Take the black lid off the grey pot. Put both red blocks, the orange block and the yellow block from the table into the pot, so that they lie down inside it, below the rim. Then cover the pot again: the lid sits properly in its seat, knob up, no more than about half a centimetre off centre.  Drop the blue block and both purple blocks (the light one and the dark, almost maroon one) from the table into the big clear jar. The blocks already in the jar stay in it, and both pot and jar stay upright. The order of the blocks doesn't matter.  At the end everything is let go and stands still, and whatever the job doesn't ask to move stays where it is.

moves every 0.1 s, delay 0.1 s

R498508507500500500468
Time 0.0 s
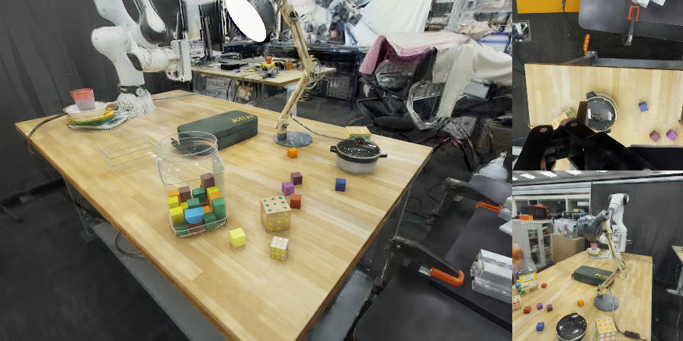C529 R594489381519598508436519425087e648423278

R495516514500500501468
R490533529499500502472
R487549542498500503483
R485562552497500504493
R485568559497500504500
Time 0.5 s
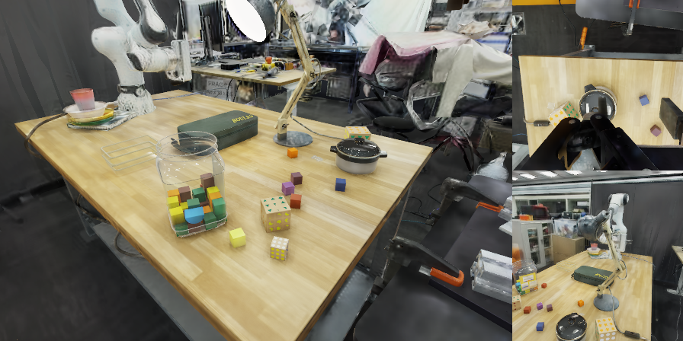C529 R589499390515599507435515425055e643418286

R485571562496499504500
R485571563496499504500
R484570564496499505500
R481568565496499506500
R479569564496499506500
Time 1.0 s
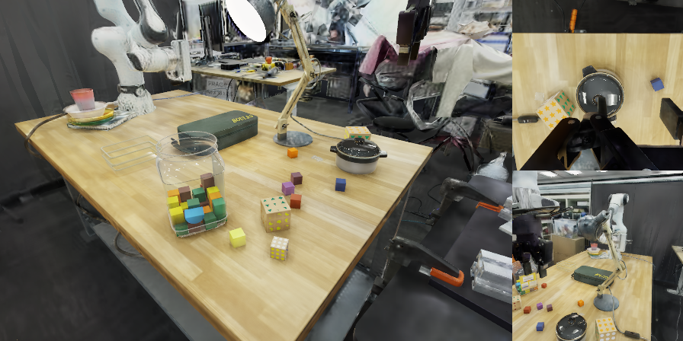C529 R583524410507600504434507425055e627408311

R479570564496499505500
R482573559497499504500
R484575554498498503500
R490565539
R495555526
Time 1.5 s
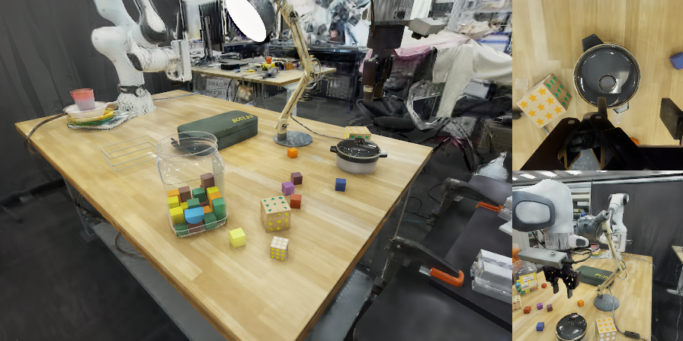C529 R577550428500600499434499425055e608410338

R497533516
R496515510
R496502507
R496497505
R496496503
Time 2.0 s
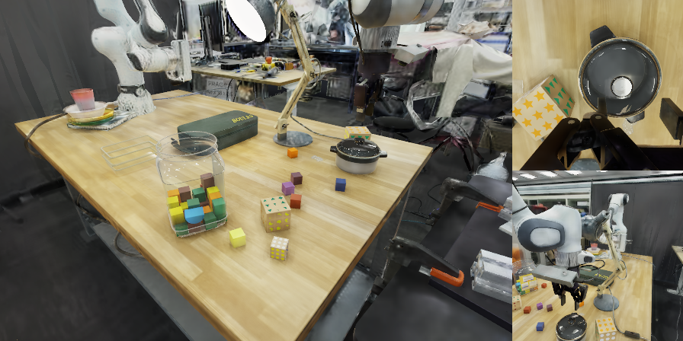C529 R577559431502600499435500424055e600415348

R497497501
R498498501
R499498500
hold
hold
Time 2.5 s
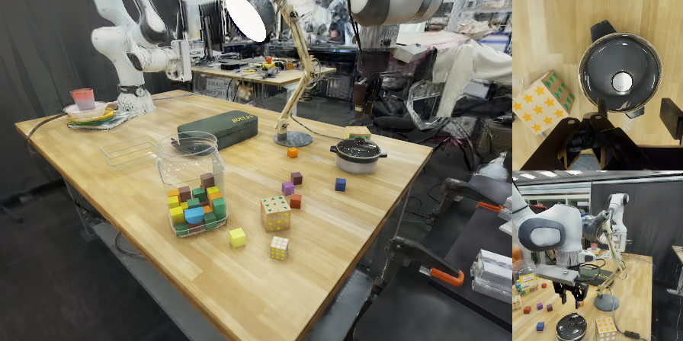C529 R576558432500600500435500424055e600415348

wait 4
R501500498
R501501498
R501501498
R501501498
hold
hold
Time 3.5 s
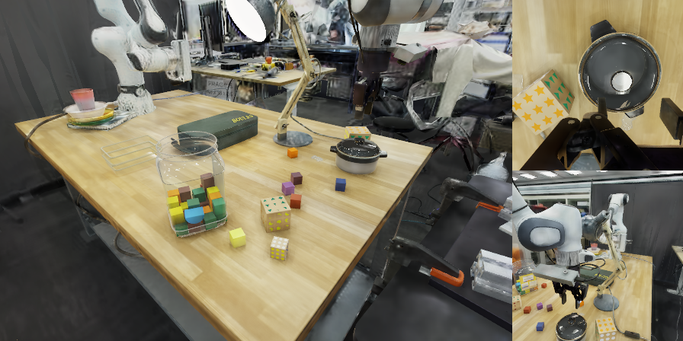C529 R576558432500600500435500424055e600415348

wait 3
R500510501
R501520502
R502533502
R503543503
R502546504
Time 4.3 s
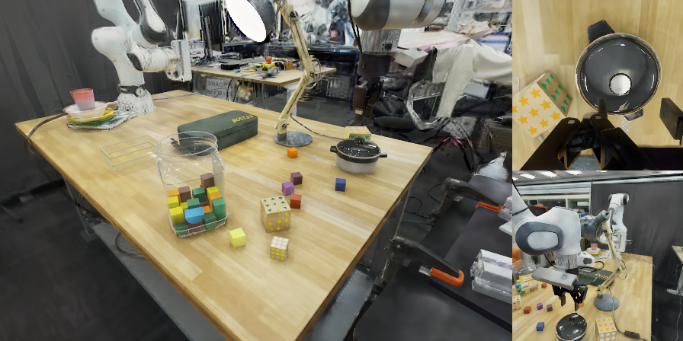C529 R576563431499600500435499424055e599416350

R502544504
R501537505
R499530507
R498524509
R498521509
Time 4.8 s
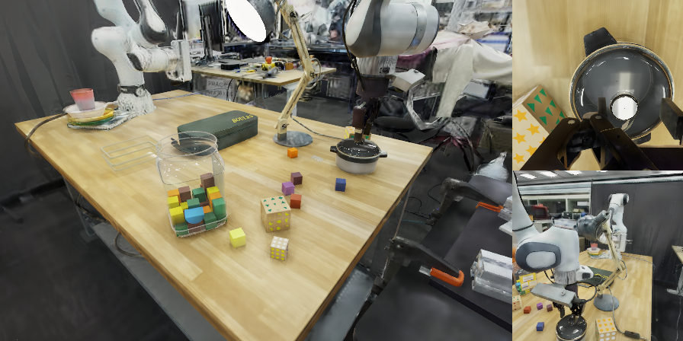C529 R577574430500600500435500424055e594421356

R498516509
R498512508
R498509508
R498508508
R498507508499500499460
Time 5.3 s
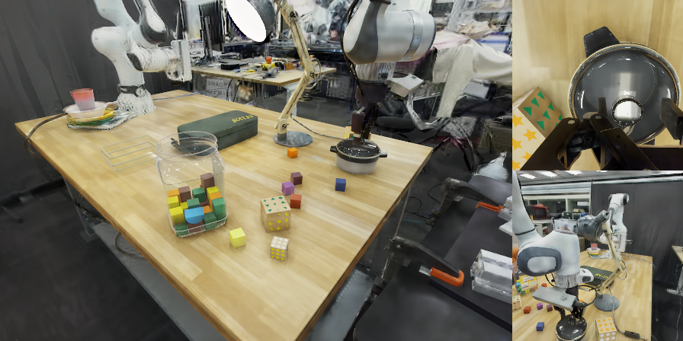C529 R577576430500600500435500424055e593423359

R498507507499500499460
R499507506499500499460
R499506503499500499460
R500504501499500500469
R500504499499500500469
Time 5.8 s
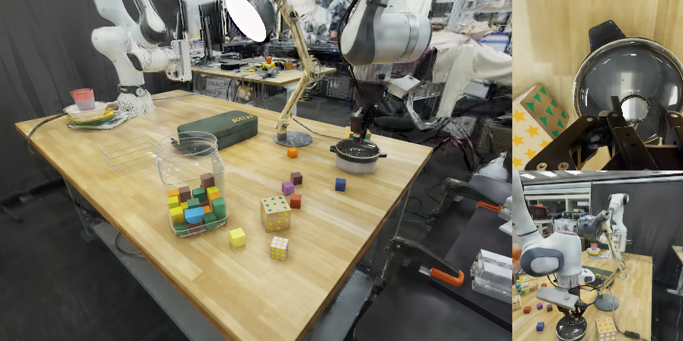C529 R576577432500600501435500424030e593424360

R501497497499500500469
R502490495
R502477495
R502464495
R517456505
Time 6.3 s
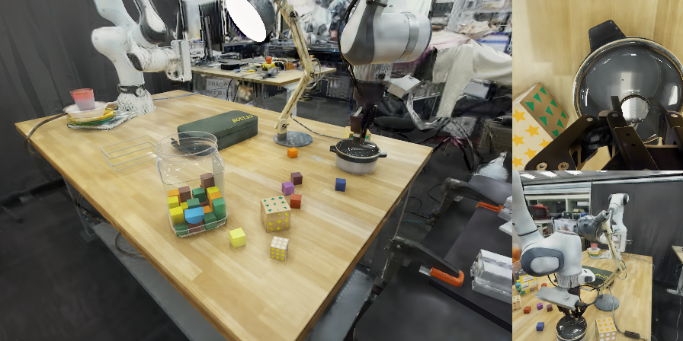C529 R576576432500600500436500424030e594423359

R532452514
R555458525
R573466534
R585478539
R589486541
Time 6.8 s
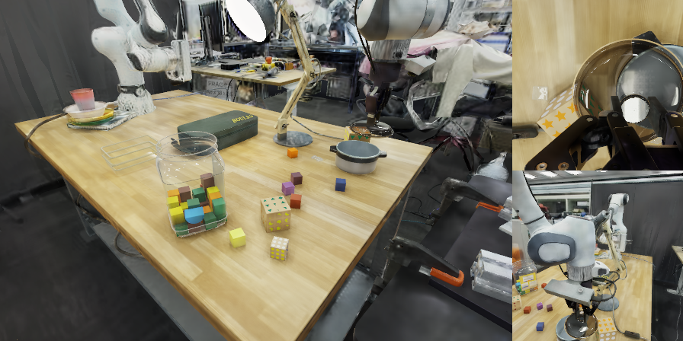C529 R594564443499600501435500424030e601421358

R582508539
R573528538
R552548529
R533559523
R514557517
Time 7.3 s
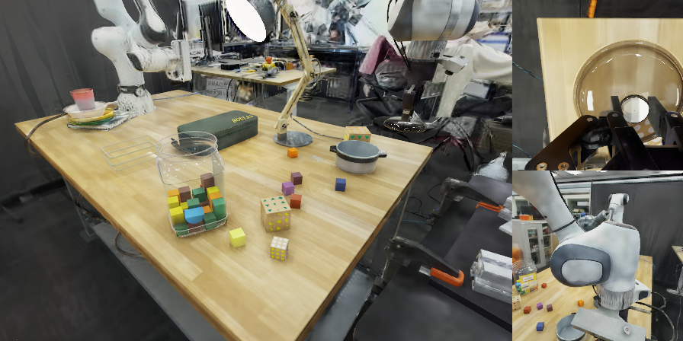C529 R623572455499600499435499424030e608427369

R504550514
R499538511
R498527509
R499518508
R500512507
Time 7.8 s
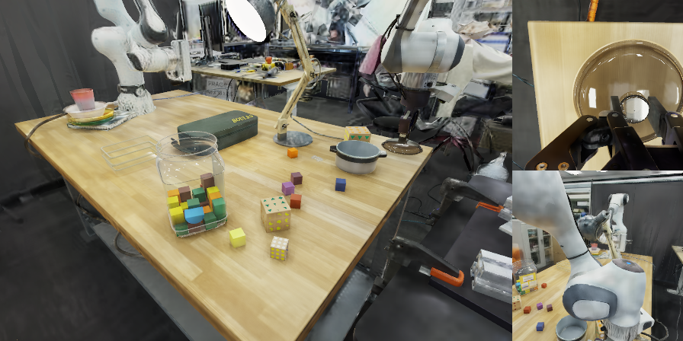C529 R623590457500600498435498424030e608438380

R501505506
R501500505
R500499503
R500499503
R500499502
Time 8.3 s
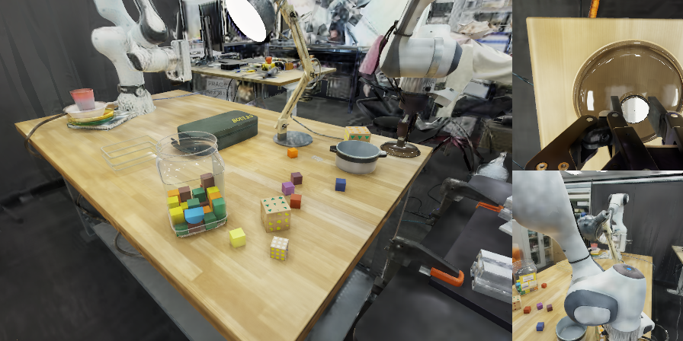C529 R624591458500600499435499424030e608440382

hold
hold
hold
hold
hold
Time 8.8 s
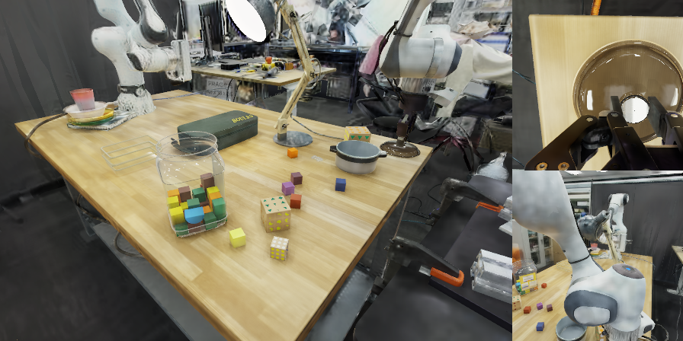C529 R624591458500600500435500424030e608441382

hold
R500499499500500500519
R500499499500500500519
R500499498500500500519
R500499498499500500512
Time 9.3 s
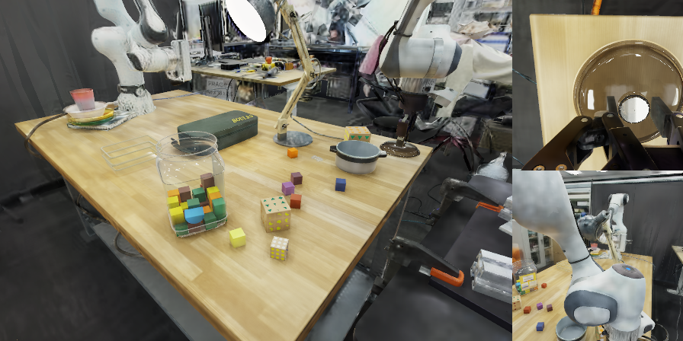C529 R624591458500600500435500424047e608440382

R500491496
R500484494
R497467494500503500500
R494451493501505500500
R474437490501510501500
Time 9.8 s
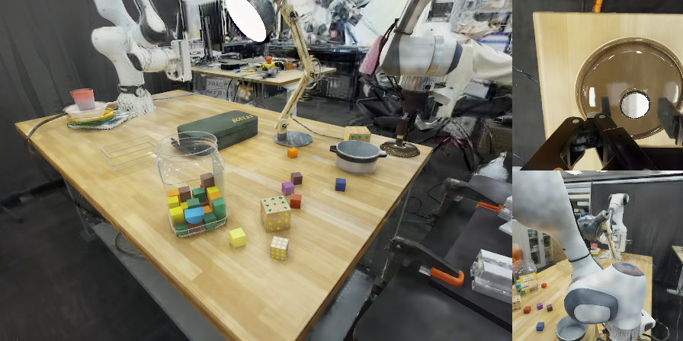C529 R623587460499600502435501424049e608437379

R455428487502515502500
R430440480502519502500
R415456474503521502500
R408477470503524502500
R409493471504526502500
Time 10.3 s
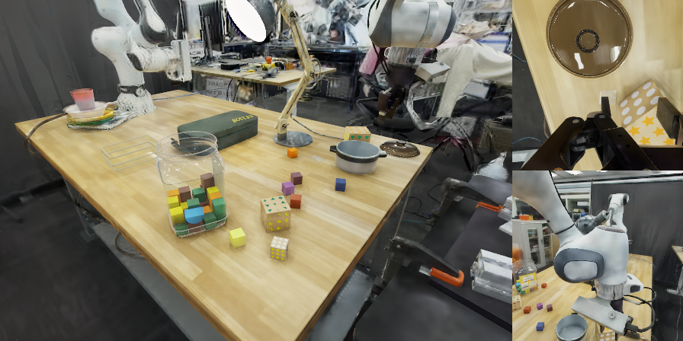C529 R598569458496600508420501440049e600427367

R412502475506527502500
R414505479507528502500
R414506482507528502500
R413507485507528502500
R413510488507526502500
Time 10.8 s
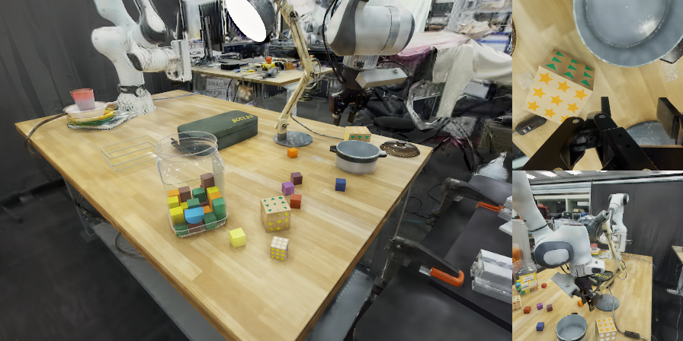C529 R562570449495598517405501468049e585427359

R412512491507525501500
R419517498506521501500
R426521503505518500500
R451527511504513499500
R474532517503509499500
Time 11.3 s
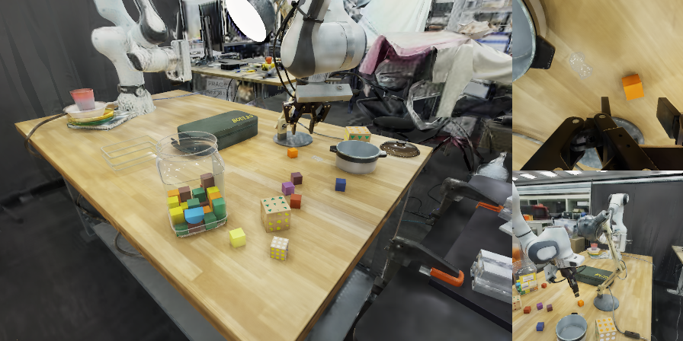C529 R531576443496597523400499490049e568434353

R492524518502506498500
R499514517502504499500
R499505512501503499500
R497499508
R496497506
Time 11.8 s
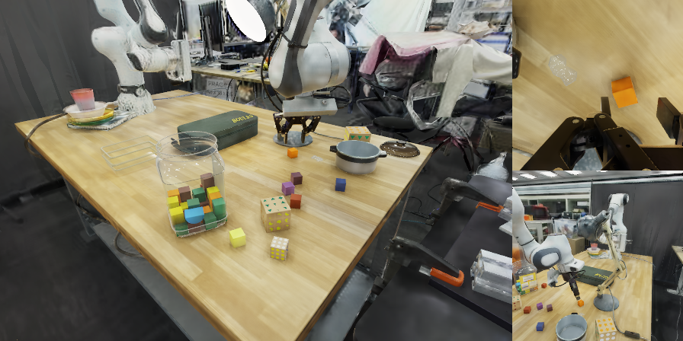C529 R530582446499597525400500494049e562442354

R496497504
R498499503
hold
hold
R500501498
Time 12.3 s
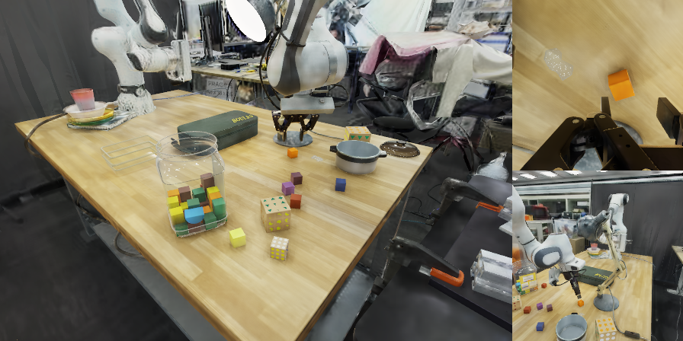C529 R529582448499597525400500496049e562442354

R500500498
hold
hold
hold
hold
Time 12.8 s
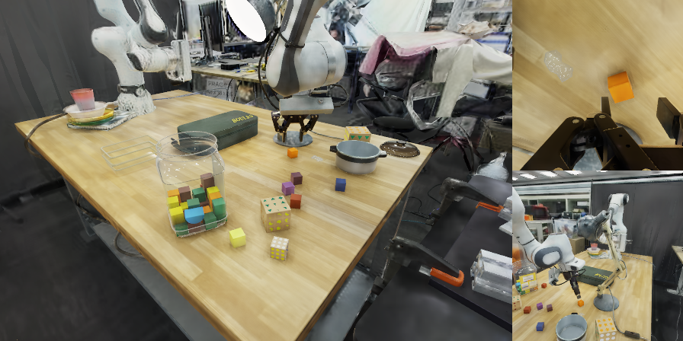C529 R529582447499597525400501496049e562442354

hold
hold
hold
R502504501500492501500
R504509504500485501500
R505515505500474501500
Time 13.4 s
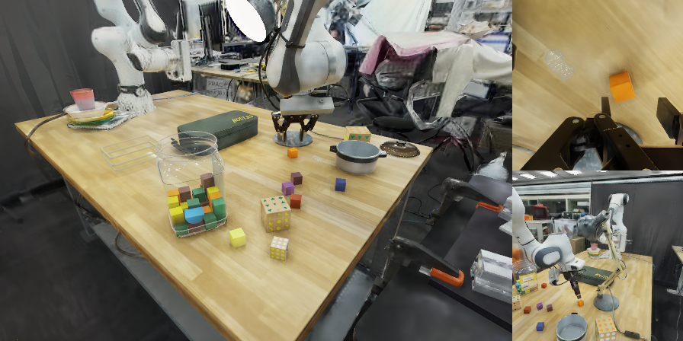C529 R529582447499597525400501493049e562443355

R505518508501467502500
R503519509501471502500
R500519509502479502500
R496518508502487502500
R491518507502492502500
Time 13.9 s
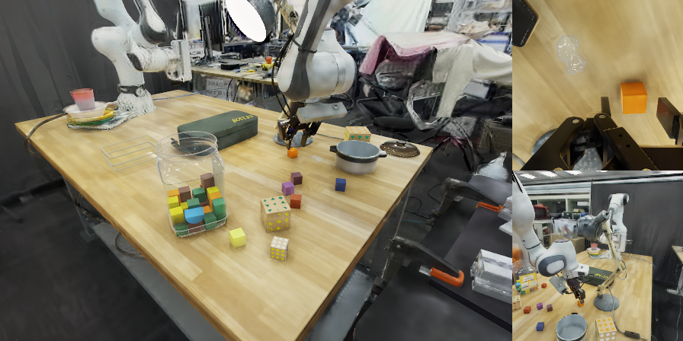C529 R532589449492597522407501463049e569445365

R490517506502495502500
R491515507503496502500
R494511507503497502500
R496507507502497502500
R497503506502498502460
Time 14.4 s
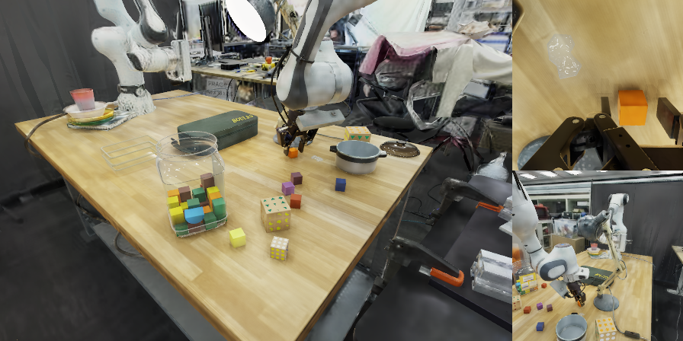C529 R531594449492597522408501461049e569448368

R497501506502498502460
R497500505502498502460
R497501504502498502464
R498501503502498502474
R499502502501499501475
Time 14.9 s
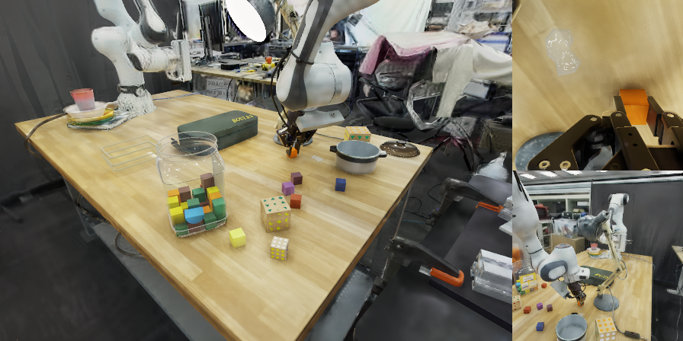C529 R530594451490597523409500460025e569449368

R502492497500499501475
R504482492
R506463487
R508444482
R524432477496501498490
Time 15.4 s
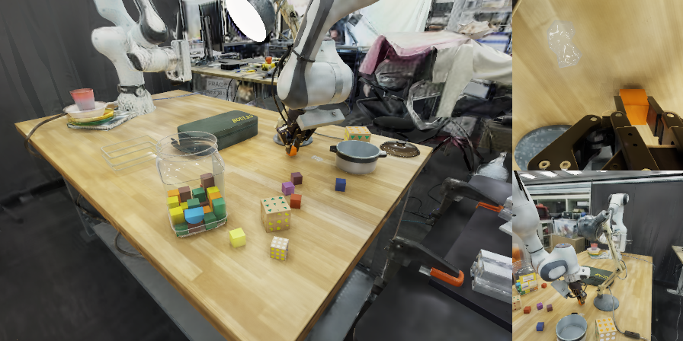C529 R529590452488596524409500459025e572445367

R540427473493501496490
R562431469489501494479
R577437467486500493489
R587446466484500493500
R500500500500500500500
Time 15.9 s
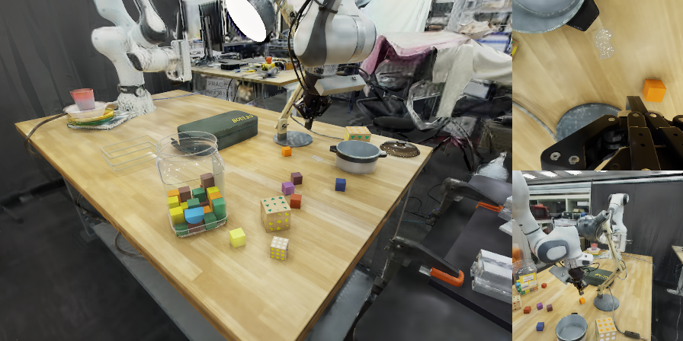C529 R547568448494599515409501459000e580430360

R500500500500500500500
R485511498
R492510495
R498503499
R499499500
